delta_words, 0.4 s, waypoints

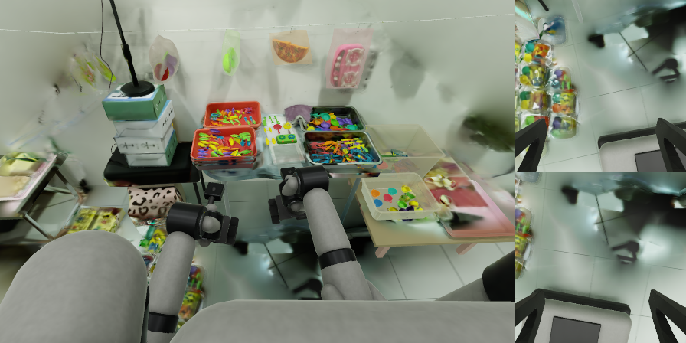R 95 621 432, -7 95 32, 98 1 18, 89. L -117 610 377, 8 88 47, 98 1 -18, 89. Base. Camera 739, 0 71 70, 100 1 0

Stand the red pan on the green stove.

R right 0 tipaway 0 L right 0 B520502498
